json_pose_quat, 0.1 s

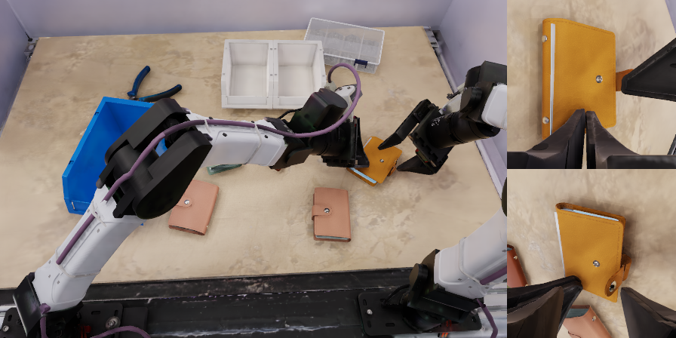R 301 -325 62, 40 30 -87, -57 -66 -49, 53. L 304 -265 39, 29 -81 -52, -49 -59 64, 0. Camera -119 -15 702, 53 -2 -85, -4 -100 0
{"right": {"position": [0.301, -0.325, 0.062], "rotation": [0.219, -0.900, 0.350, -0.138], "gripper": 0.053}, "left": {"position": [0.304, -0.265, 0.039], "rotation": [0.424, 0.855, -0.164, 0.249], "gripper": 0.000}}

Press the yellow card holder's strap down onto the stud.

{"right": {"position": [0.300, -0.324, 0.060], "rotation": [0.222, -0.900, 0.350, -0.132], "gripper": 0.054}, "left": {"position": [0.302, -0.265, 0.037], "rotation": [0.421, 0.857, -0.164, 0.247]}}
